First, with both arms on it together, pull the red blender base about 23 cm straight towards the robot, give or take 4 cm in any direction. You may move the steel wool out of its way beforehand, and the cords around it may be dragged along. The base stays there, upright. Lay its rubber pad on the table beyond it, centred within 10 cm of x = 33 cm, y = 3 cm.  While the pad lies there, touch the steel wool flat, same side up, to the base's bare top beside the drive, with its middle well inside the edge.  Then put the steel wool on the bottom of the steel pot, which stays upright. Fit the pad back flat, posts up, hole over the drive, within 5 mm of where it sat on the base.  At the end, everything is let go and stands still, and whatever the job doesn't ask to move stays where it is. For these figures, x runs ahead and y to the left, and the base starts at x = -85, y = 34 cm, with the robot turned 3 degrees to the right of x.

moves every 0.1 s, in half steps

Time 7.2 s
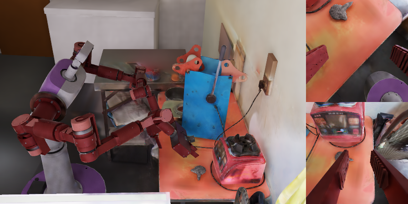C534 R551778546566575505508500400032e441706474 L518800587532589467428500431092e478757698 E500538

B510482502
B510483502
B511483502
B511483502
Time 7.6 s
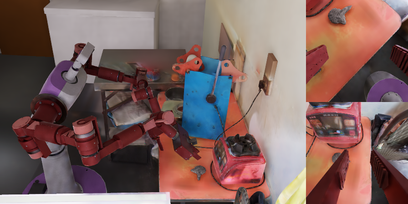C534 R553778542566575505508500400032e444706470 L520800583533589467428500430092e480757694 E500538

B511483502
B510483502
B510483502
B510483502
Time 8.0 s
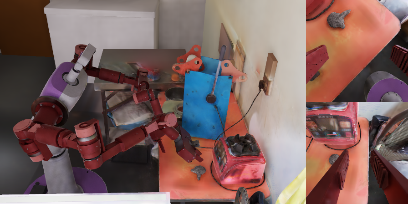C534 R555778538566575506508500400032e446706466 L522800579533589467429500430092e481757690 E500538

B510483503
B511483503
B511483503
B511482502
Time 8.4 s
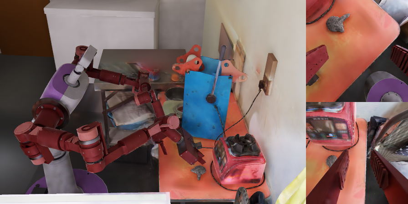C534 R558778535566575506509500400032e449706462 L525800575533589467429500430092e483757686 E500538

B510482502
B510482502
B510483502
B510483502
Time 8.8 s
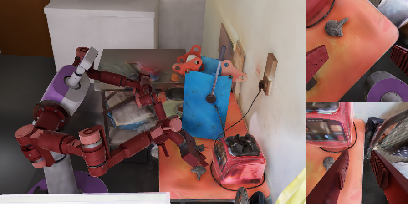C534 R560778531566575506509500400032e452706458 L527800571533589467429500429092e485757682 E500538

B510483502
B510483502
B511483502
B511483503
